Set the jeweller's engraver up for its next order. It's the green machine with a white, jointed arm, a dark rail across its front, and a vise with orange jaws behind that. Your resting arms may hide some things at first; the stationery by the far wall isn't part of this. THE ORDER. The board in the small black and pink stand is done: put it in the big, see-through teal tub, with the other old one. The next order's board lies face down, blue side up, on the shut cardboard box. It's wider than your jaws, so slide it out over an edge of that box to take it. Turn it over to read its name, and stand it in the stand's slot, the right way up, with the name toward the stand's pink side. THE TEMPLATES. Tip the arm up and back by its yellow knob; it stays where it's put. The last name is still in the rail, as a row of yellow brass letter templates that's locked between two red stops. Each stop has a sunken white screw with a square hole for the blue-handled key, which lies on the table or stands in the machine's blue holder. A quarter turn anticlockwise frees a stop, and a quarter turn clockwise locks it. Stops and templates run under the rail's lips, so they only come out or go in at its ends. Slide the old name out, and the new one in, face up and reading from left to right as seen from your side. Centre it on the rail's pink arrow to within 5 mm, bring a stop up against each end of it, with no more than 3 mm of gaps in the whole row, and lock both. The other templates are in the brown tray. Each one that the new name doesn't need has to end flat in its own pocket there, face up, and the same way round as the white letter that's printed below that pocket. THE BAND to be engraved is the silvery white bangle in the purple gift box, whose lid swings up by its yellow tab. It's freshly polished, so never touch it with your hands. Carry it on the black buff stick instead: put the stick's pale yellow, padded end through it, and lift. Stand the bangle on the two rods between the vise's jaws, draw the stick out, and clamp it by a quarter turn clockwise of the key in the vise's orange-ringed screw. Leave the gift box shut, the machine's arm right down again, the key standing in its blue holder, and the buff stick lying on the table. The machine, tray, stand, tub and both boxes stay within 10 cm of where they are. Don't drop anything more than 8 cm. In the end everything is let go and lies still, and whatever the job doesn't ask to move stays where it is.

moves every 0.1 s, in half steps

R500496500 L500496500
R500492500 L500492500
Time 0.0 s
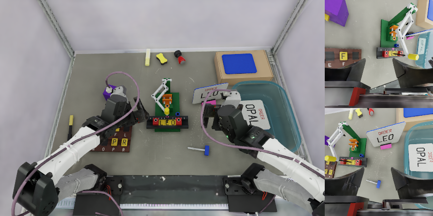C561 R549701352484553583598518507091 L471709357531568567590457503091

R506474501 L498472500
R511456505502502499500 L498452501
R536434519508510494500 L484426504505500503500
R562422534511518490500 L470400511511500505500
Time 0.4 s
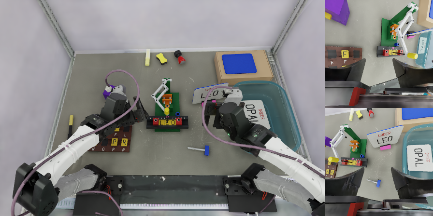C561 R551696353486553584598518505091 L470706357530570566591458504091

R599416548515526481500 L437406513516502510500
R621412553517532475500 L406418511518504519500
R621414553517530473500 L378438508522506528500
R611416549517526473500 L366446507524510535500
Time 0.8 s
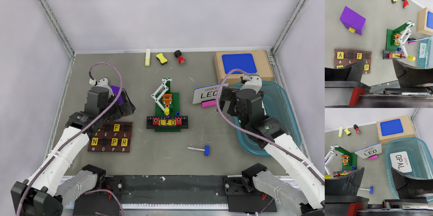C561 R568684362506547588599510488091 L454696359521566572593464506091

R587432540512518476500 L362446506526516537500
R566444533511512480500 L366444509528518538500
R535456523509504488500 L371442511528522538500
R518464519510500492500 L379440515530526538500
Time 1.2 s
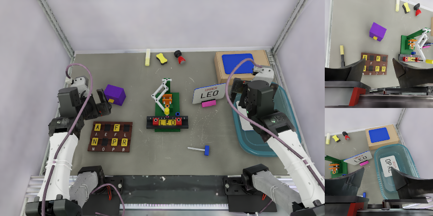C561 R579679365518544588598501480091 L430693360509563577598479506091

R506466516509498496500 L393438516530528536500
R502468515511500499500 L402438519530528536500
R501468513511500499500 L429444521525528531500
R501470513510500501500 L447446524524526527500
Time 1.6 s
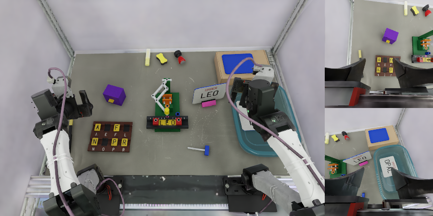C561 R579679366518544588598500480091 L414690360505559581599489502091

R501470513510500501500 L469448523521522522500
R501470513510500501500 L484452521520518518500
R501474511510500501500 L496456517517514513500
R500482508506500500500 L498458516516510510500
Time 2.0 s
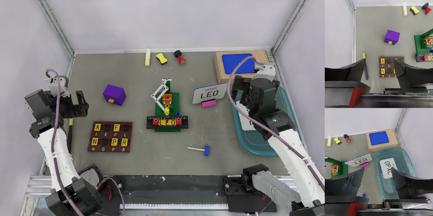C561 R579676367518542589598500481091 L411688361507556583600495495091

R501492504 L498462516513508507500
L499462514513506507500
L497462514513506507500
L497466512511504507500
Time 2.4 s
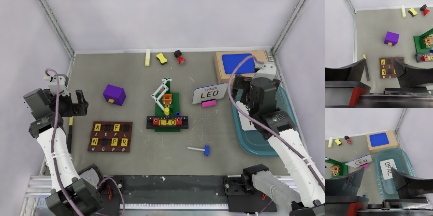C561 R579675367518540590598500481091 L411686363508553584600498492091

L498478508507504504500
L499490504
hold
hold
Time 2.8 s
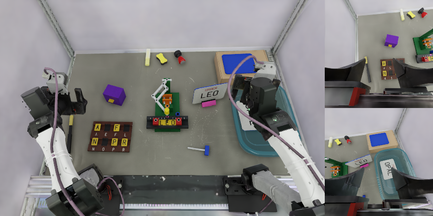C561 R579675367518540590598500481091 L410683363508551586600499491091

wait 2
R498504500499502504500
R496506501497502505500
R487516511489506520494
R476526521480510532494
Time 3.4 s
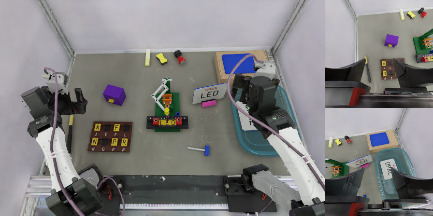C561 R579675369517542589598503480088 L410683364508551586600499491091

R461544533468520552486
R448560536459526566490
R440574534448534576485
R437576529445542581491
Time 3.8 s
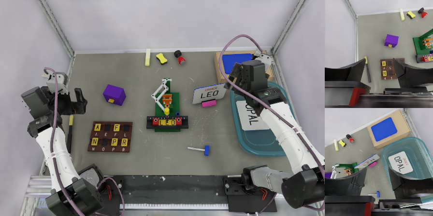C561 R573682378513561578591523466072 L410683364508551586600499491091

R436570525443552578485
R435570521442558576491
R436570515439564571486
R442568510436570566491
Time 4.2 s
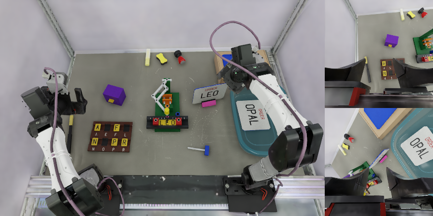C561 R563691387505581558568539438056 L410683364508551586600499491091

R447564505436572558487
R451558500435574552492
R459550490442564541492
R468540481449556532500
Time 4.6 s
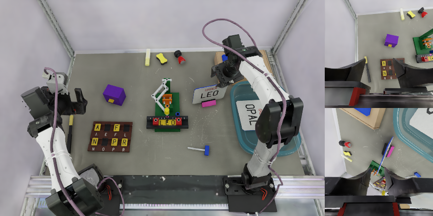C561 R556698394499593536537534414044 L410683363508551586600499491091

R480528472460540521500
R489518468469528515500
R496512466477518509500
R500510467481512503500
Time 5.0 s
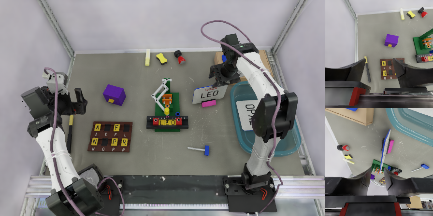C561 R554700394495596528524528407043 L410683363509551586600499491091

R501510471483508502500
R501510473485506500500
R501512473485504500500
R502512476486502499500
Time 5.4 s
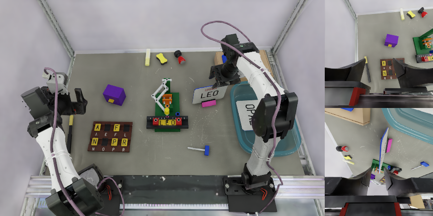C561 R554700392495597525521525406043 L410683363509551586600499491091

R501510480490502499500
R501508488494500499500
R499502496
hold
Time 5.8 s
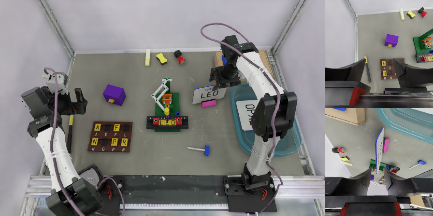C561 R554701390496598521520521404043 L410683363509551586600499491091

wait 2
R500502500500500500500
R500502502498500500500
R498514508488500497500
R496524516481500495500
R498544516472500495500
R501560504467502494500
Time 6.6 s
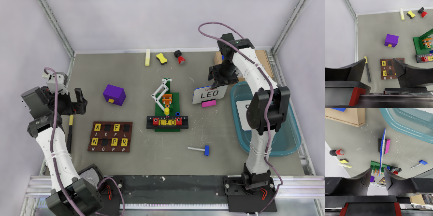C561 R554706394497599514521514403043 L410683363508551586600499491091

R505560489468502494500
R501548486477500494500
R503526488488500497500
R501512494
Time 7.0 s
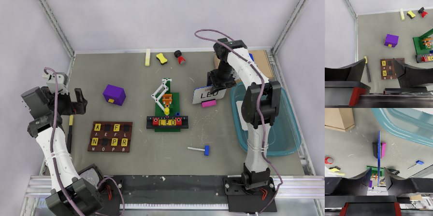C561 R554714393499600502521502402043 L410683363508551586600499491091

R503504497
R501504496
R501504496
R501504496
R503504497
R501502496
hold
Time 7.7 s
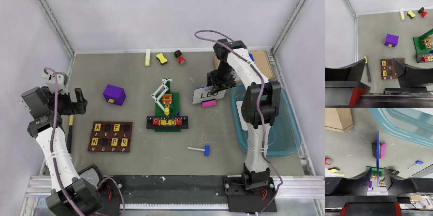C561 R554714392500600501521501402043 L410683363508551586600499491091

hold
hold
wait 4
R501498502500500500460
R501498502500500500460
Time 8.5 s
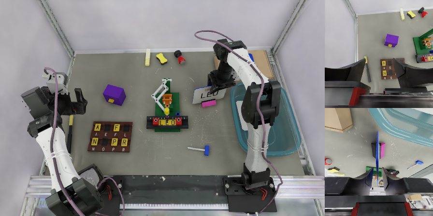C561 R554715392500600501521501402017 L410683363508551586600499491091

R501498502500500500469
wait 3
R500494502
R500490500502500500497
R501474496508500502497
R502458492512500501497
R506430483530498505497
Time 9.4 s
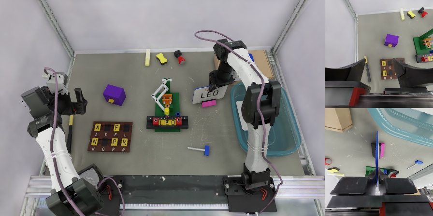C561 R554714391499600502521502402003 L410683363508551586600499491091

R508402475545498509497
R518374476566492515497
R522356479578488518497
R526352494590482521497
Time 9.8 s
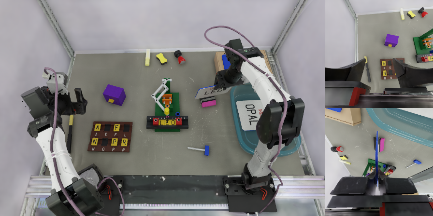C561 R557697384494596527521528406003 L410683363508551586600499491091

R525354506598478521497
R526358513598478519497
R527358515599478515497
R548362522592496505497
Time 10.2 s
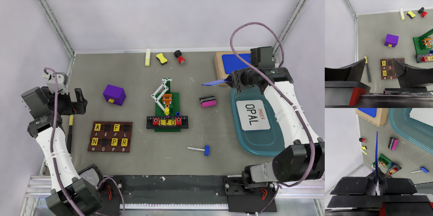C561 R565678381485576564520565427003 L410683363508551586600499491091

R570368526585512497497
R593386523575528490497
R611402520567538488497
R621438512553540487497
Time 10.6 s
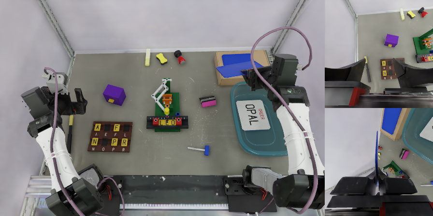C561 R578665381498553585513584448003 L410683363508551586600499491091

R624462509541538486497
R618506505522530487497
R611538503507522487497
R596580497491508494497
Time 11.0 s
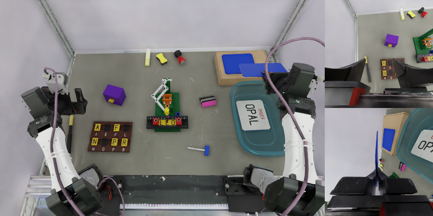C561 R598669379517548586505586450003 L410683363508551586600499491091

R581612490480496499497
R558638482470482511497
R539654475464474520497
R517644475472470522497
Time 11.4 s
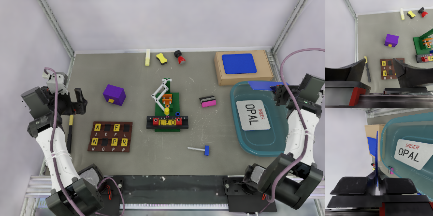C561 R611690374514565575498576435003 L410683363508551586600499491091

R500632477478470521497
R487616486491474512497
R488598499503480505497
R491576510511484499497
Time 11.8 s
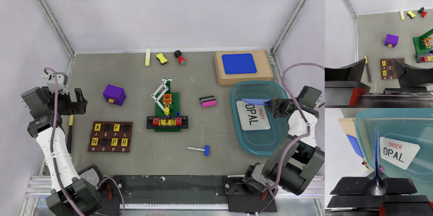C561 R610709370502575566495566425003 L410683363508551586600499491091

R499560518516488494497
R507538522517490492497
R509526523517490492497
R507512520517492492497
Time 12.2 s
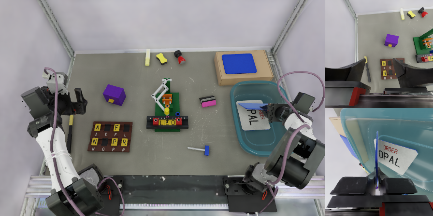C561 R610719370501574567496567426003 L410683363508551586600499491091

R506506518514492493497
R503502513512492495497
R501498513511492497497
R499498510509492496497
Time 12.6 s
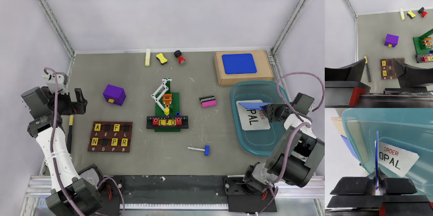C561 R610719371501573568497568427003 L410683363508551586600499491091

R500498508509492496497
R498498508509494496497
R499500506507494498497
R499500504504496499497
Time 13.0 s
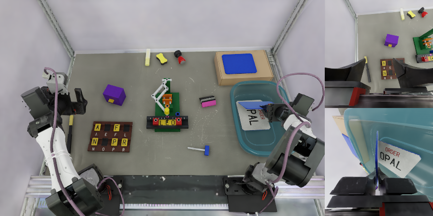C561 R610719372501571570499570429003 L410683363508551586600499491091

hold
hold
hold
hold
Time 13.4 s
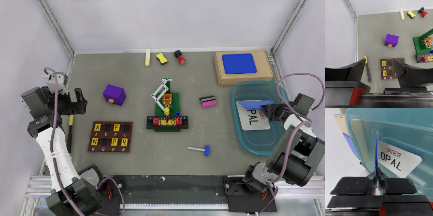C561 R610719372500570571501571430003 L410683363508551586600499491091

hold
R500500500500500500540 L504502501
R500502500500500500540 L508502500502502499500
R499502496498500500540 L527506499505512497500
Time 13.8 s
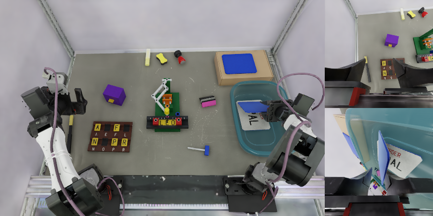C561 R610719372500570571501571430039 L410683363508551586600499491091

R500504494496500499510 L546510497508522494500
R499510481487500501506 L590520496514542487492
R500516469479502501500 L628530493517560482492
R499522454469502500500 L663536492521578474487
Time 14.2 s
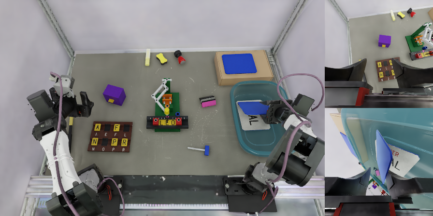C561 R609721370499573568500568427049 L421686363524546585597495476083

R503522447463502499500 L680534490526590471493
R505516446464502497500 L686530489530594470489
R507510446464502497500 L687526485533596469493
R504486452472502497500 L675518486532590471489
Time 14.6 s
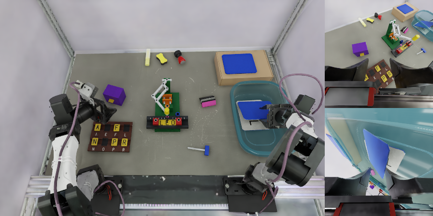C561 R610724364499582557500557418049 L447693362564532570576488436071

R502462459478502498500 L662516487530584470494
R502428466486502497500 L642512486530574472492
R502402468491502496500 L630508483527568474495
R500404467493502496500 L616502482527562476492
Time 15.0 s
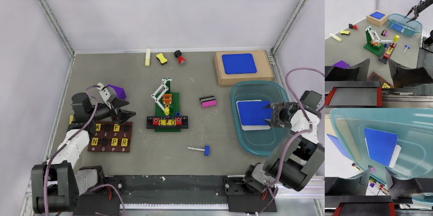C561 R611714361500584554501554416049 L468697362588517545547487413061

R496418466492502500500 L610500480528558478495
R492452467489500501500 L603502476526554480494
R489474470489500503500 L598504473524552479500
R489486477491500504500 L587502473521548481494
